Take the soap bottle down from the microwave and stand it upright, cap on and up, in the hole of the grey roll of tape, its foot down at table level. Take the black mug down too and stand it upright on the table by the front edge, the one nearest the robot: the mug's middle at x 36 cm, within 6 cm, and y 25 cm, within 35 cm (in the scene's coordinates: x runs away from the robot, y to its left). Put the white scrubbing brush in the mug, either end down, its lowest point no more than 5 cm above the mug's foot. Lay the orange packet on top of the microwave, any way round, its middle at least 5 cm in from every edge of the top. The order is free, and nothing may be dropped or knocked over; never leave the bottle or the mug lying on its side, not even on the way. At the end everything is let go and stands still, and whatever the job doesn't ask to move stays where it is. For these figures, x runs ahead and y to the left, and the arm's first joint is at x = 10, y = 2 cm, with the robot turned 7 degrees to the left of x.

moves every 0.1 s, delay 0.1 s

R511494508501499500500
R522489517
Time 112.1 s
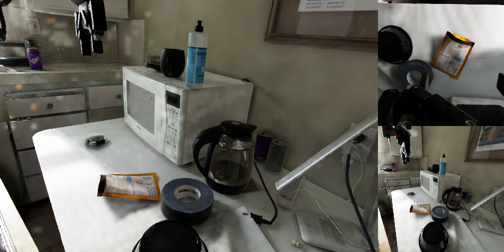C522 R445517391507599485438516577088e371446303

R527487520502499500500
R535483525502498501500
R541482526502497501500
R545480529502497501500
R537484523
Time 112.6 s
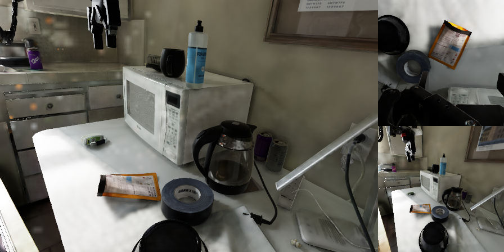C522 R452513397506599489437512577088e376443308

R538483524501497500500
R539482525501497500500
R543479527502497499500
R536483521
R538483522501497500500
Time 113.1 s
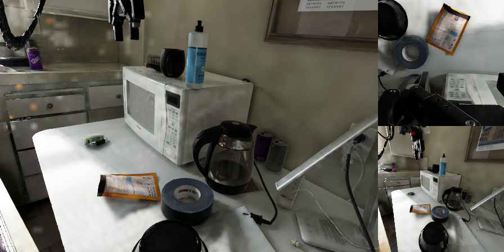C522 R463508406506600492436510576088e385440317

R539482524501497500500
R543479527502497500500
R536483521
R537483522501497500500
R538482523501497500500
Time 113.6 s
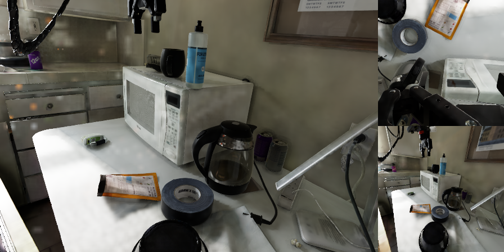C522 R474503414506600496434507575088e394439325

R541478526501497500500
R533482519
R534482519500497501500
R536481521500497502500
R539478524500497502500
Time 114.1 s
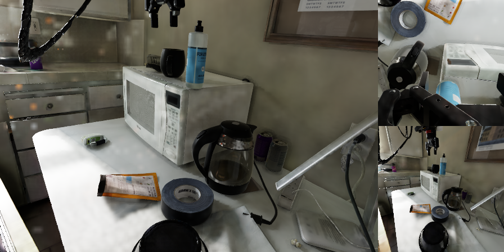C522 R486497423507600500433505574088e402439333

R532482519500497502500
R533483520500497502500
R534482522501497502500
R536480524501497502500
R531482520501497502500
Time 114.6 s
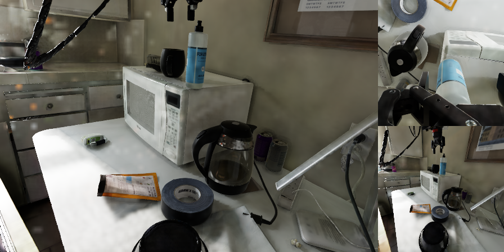C522 R497492431507600502431504572088e412442342

R528484519501497502500
R524486516501498502500
R521486515501498502500
R519487512501498502500
R516489510501498502500
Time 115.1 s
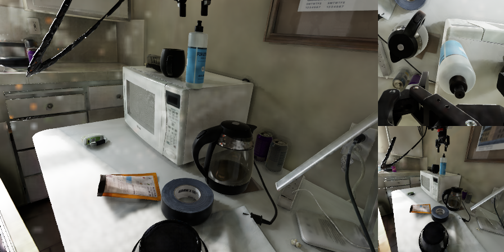C522 R505488437507600503430503572088e421446349

R514490508501498502500
R512491507501498502500
R511491506501498502500
R510492506501498502500
R509492505501498502500
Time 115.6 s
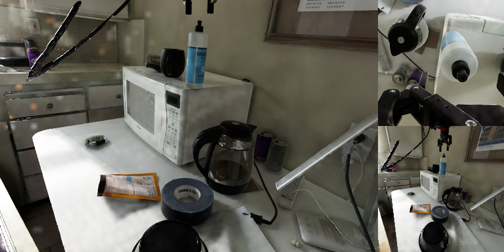C522 R510486440507600504430502571088e426449354

R507493503501498502500
R505494502501498502500
R503495500500498502500
R502496499500498503500
R501496499
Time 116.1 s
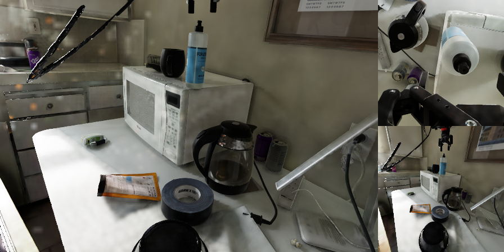C522 R511485441507600504429502571088e428451356

R501496499
R502497500
R501498500
hold
hold
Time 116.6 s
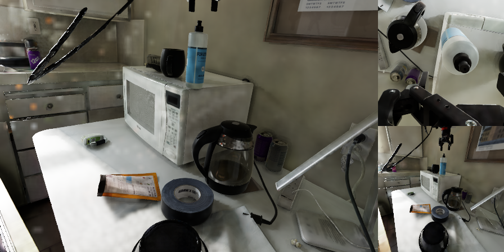C522 R512484441504600505428500570088e430452357

hold
hold
hold
R497515501
R496527502
R495533502
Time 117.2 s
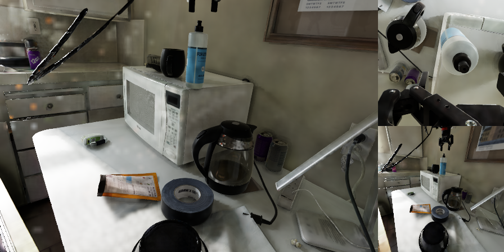C522 R512485441503600504428499570088e430452357

R496534502
R494530500
R494524498
R493519497502501498500
R493515497502501497500
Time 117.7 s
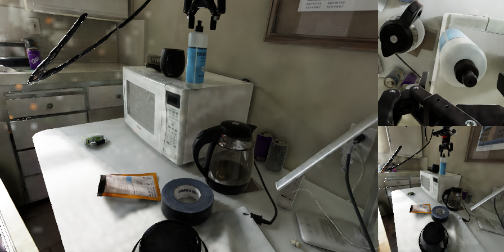C522 R512497443502600503428499569088e429452356

R494512496502501497500
R494511496
R495510496
R495510496
R496510497
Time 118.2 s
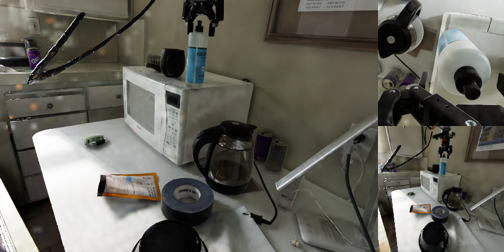C522 R512502443503600504428499569088e428450355

R496507497
R496504497
R496502496
R496500496
R495501495
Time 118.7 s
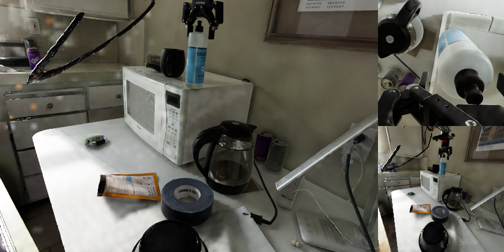C522 R512503443504600505428500569088e427450354

R495504496
R497506497
R499507499
R500505500
R501502501
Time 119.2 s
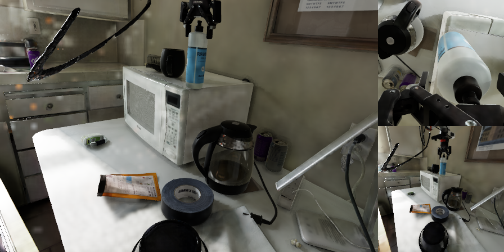C522 R510503442505600505428500570088e424448352

R502500501
R502498502
R502498502
R502498501
R502498502
R502499501
R502499501
hold
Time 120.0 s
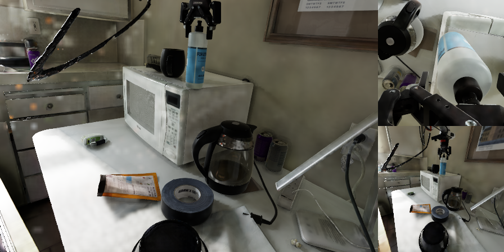C522 R511504442505600506429500570088e424448352

hold
hold
hold
hold
hold
hold
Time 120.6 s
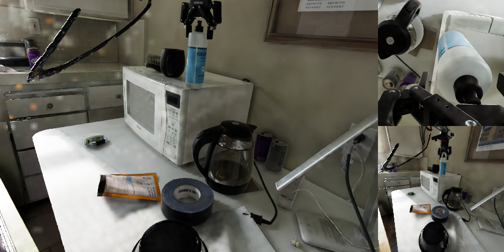C522 R511504442505600506429500570088e425448352

hold
hold
hold
R498500499
R499500499499500501460
R499500499499500501460
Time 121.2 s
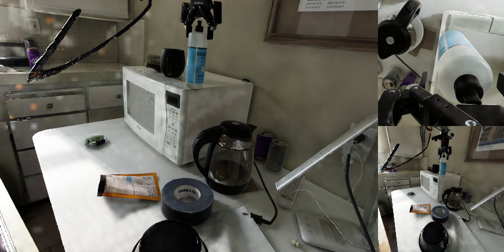C522 R511504442505600505429500570087e425448353

R500500500499500500460
R500500500500500500460
R500500501500500500460
R499501501500500500460
R499501501500500500460
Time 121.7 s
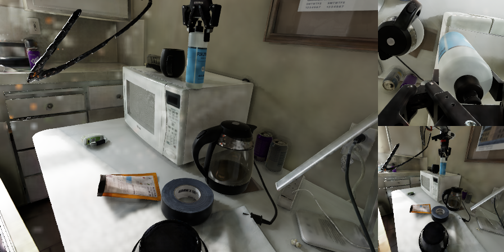C522 R511503442505600505429500570062e425448353

R499501501500500500460
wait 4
R499491492
R498481483
R496487469
R495494458
R492503451
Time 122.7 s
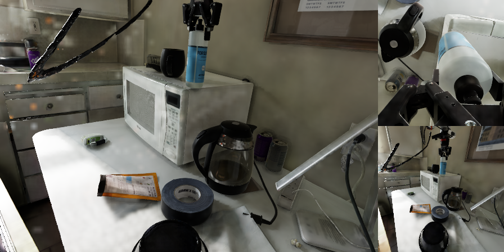C522 R511502439504600504430500571062e424448351

R489511447
R489515447502497499490
R488518447503497499490
R487524445503497500490
R488527446503497500490
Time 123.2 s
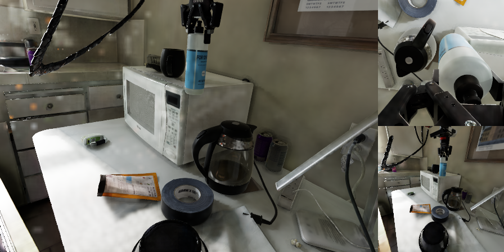C522 R510506423504600501430502572062e417443343

R488523449504497499490
R487519451505498499490
R487518451505498498490
R487517452506498498490
R488519453506497498490
